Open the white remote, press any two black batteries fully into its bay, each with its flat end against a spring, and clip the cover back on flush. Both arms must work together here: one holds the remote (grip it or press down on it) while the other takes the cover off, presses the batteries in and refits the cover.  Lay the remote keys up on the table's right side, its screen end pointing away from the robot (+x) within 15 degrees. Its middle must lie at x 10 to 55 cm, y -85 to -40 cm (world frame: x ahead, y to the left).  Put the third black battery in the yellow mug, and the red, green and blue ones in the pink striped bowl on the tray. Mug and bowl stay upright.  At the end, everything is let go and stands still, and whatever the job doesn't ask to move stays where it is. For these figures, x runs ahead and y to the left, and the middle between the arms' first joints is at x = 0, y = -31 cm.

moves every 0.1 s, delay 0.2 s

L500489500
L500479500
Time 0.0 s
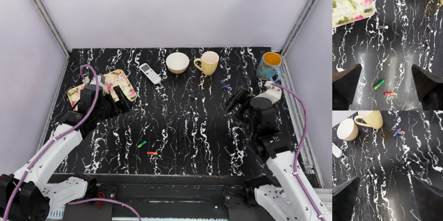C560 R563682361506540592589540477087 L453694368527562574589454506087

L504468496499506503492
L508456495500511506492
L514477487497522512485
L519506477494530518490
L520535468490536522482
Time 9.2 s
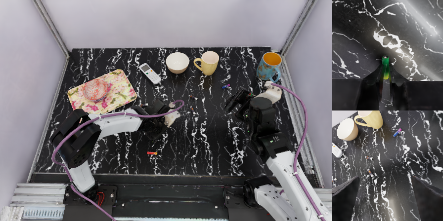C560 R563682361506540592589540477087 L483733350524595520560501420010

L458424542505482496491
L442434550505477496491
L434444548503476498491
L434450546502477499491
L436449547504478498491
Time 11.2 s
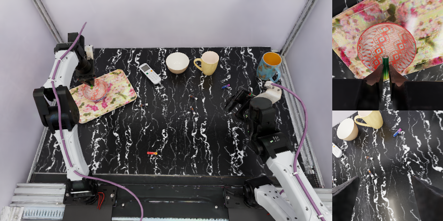C560 R563682361506540592589540477087 L412712409497595530600501507010

L497488507505499501491
L498488506504499501491
L498487505504499501491
L498487505504499501491
L498487505504499500491
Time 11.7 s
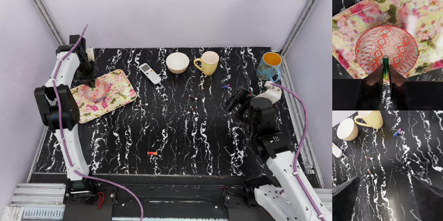C560 R563682361506540592589540477087 L411713409497595531600501507010

L498487505504500500491
L499487504504500500491
L499489504503500500491
L499491502
L499492501
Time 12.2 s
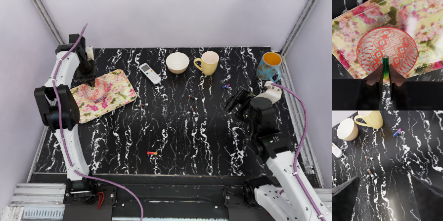C560 R563682361506540592589540477087 L411711411497594533600501508010

L499495499
L499498497
L499500497
L499501497
L500502497
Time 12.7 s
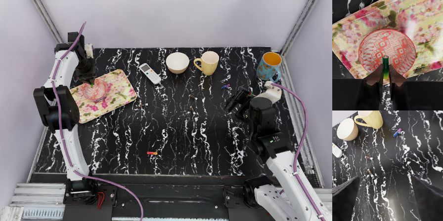C560 R563682361506540592589540477087 L411709411496594535600501508010

L500502497
L500503497
L501502497
L501502498
L501502498
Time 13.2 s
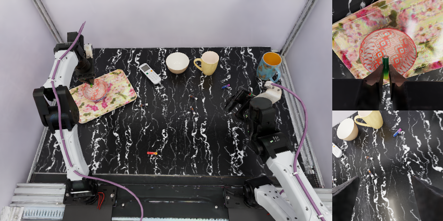C560 R563682361506540592589540477087 L411709411496594534600501508010

L501502499
L501502499
L500502499
L500502499
L500502499
L500502499
L500502499
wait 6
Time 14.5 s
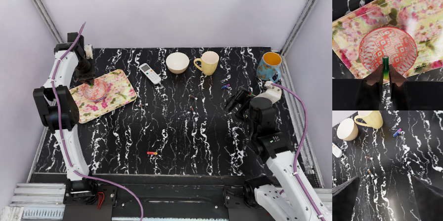C560 R563682361506540592589540477087 L411710410496594534600501508010

L501508501
L501515500
L501522501
L501523504
L501521509505501501491
L502520511506501502491
L502519512506501502491
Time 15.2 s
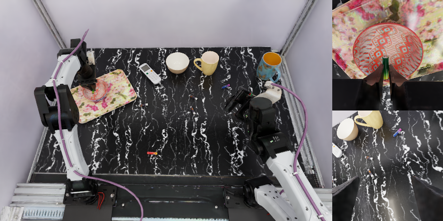C560 R563682361506540592589540477087 L411719407497596529600501508010

L503518512506501502491
L502510513506501501491
L502505512505501501491
L502500511504501501491
L503499510504501501491
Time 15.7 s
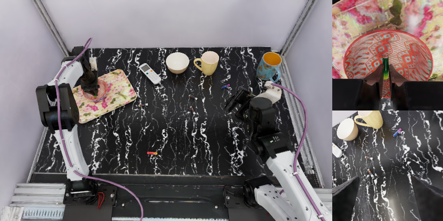C560 R563682361506540592589540477087 L411726408496595531600501508010

L503499508503501501514
L503500507503501501513
L502500506502501501512
L501500504
L501501501
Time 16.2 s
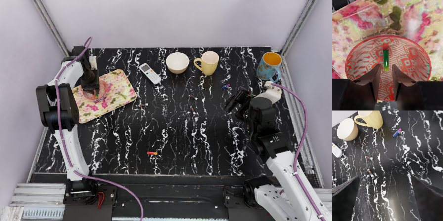C560 R563682361506540592589540477087 L411725410496594534600501508022

hold
hold
hold
hold
hold
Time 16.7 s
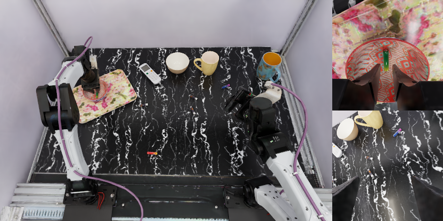C560 R563682361506540592589540477087 L411725410496594534600502507022

hold
L500489498
L501477496
L501457494
L501438494
L511428492501507500500
L523429486500515501500
L540456480496527501500
L552483477493535502500
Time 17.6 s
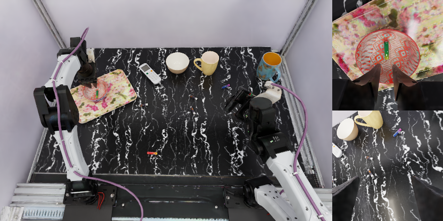C560 R563682361506540592589540477087 L412709410496593537600503504022

L557504477492541502500
L558513478492543502500
L556515478492544501500
L555511481494544501500
L555510483495545500500
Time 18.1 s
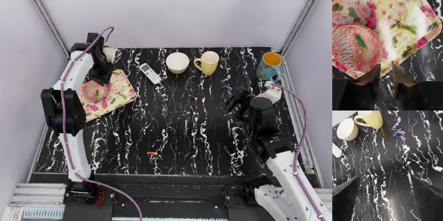C560 R563682361506540592589540477087 L435708403508595529588507453022

L556514482493545501500
L556518481492545501500
L556522480491545502500
L554527482490544502500
L553527485491543501500
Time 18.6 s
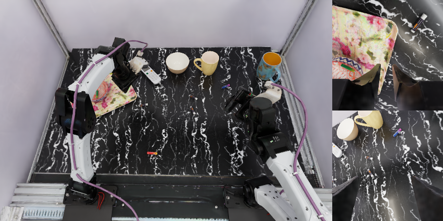C560 R563682361506540592589540477087 L457712397516597518550508413022

L538532489492532500500
L523538491493521499500
L509538493494510499500
L502538496495504498505
L501530497496502498500
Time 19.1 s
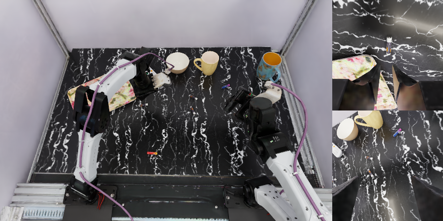C560 R563682361506540592589540477087 L469721394518598508518505402022

L502522499496501498500
L502515499496500498500
L501513498496500498500
L501512496495500498500
L501512496495500498500
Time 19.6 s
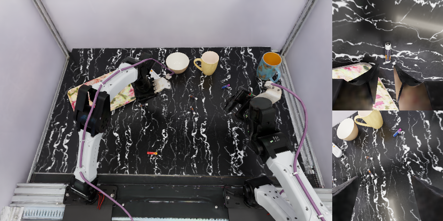C560 R563682361506540592589540477087 L469725394518598509516506401026

L500511495495499498500
L499508496496499499500
L498502498
L498499499
L498499499
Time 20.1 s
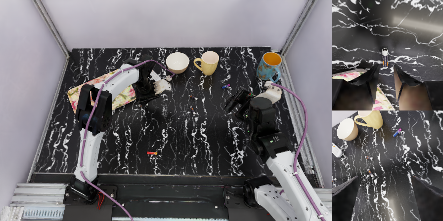C560 R563682361506540592589540477087 L470728394520598505516502401026

L498499499
L499499499
hold
L499503500
L499506500
L499510500
L498514499
L498517499
L499518501
L500518502501501499500
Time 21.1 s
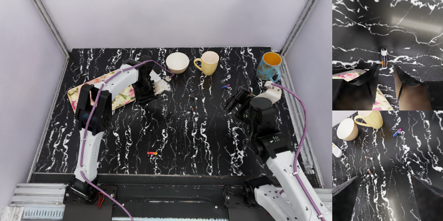C560 R563682361506540592589540477087 L469730393519598503516500401026

L500517503
L500513503
L501509504
L501506504
L501505503
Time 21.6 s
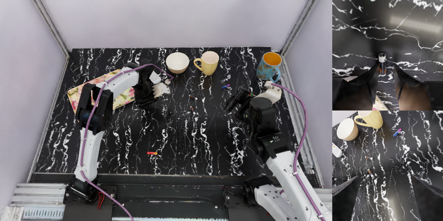C560 R563682361506540592589540477087 L469734392519598503517499401026

L501505503
L501505503
L501505503502501500474
L501505503502501500474
L501505503501501500483
L501505502501501500491
L501505502501501500491
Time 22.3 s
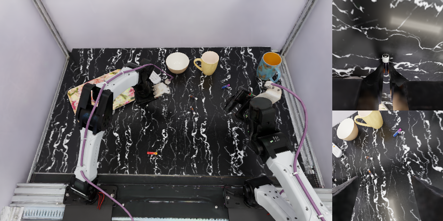C560 R563682361506540592589540477087 L469734393519598503517500401010

L501505502501501500491
L501505502
L501505502
L501505502
L501505502
L501505502
L501505502
L501505502
L501505502
L501505502
L501505502
L501505502
L501505502
L501505502
L501495502
L501484502
L508466499501498500491
L515449497501495500491
L538448487501485499491
L556455475501476500491
L572469461499470501491
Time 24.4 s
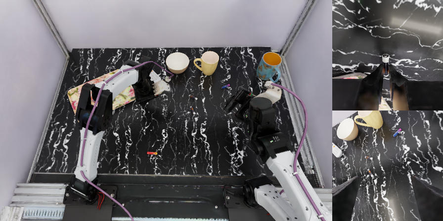C560 R563682361506540592589540477087 L473727394521598506523501403010

L578473458499465501491
L572481466501462500491
L563494472501460501491
L537515481500468502491
L518528492500477502491
